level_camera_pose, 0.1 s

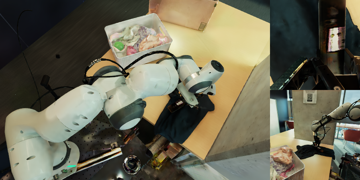R 293 954 400, -19 98 -7, -51 -4 86, 45. Camera 1013, 0 90 45, 100 0 0
R573739350481598493449496586045

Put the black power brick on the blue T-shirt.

R577735345482598489449500586004
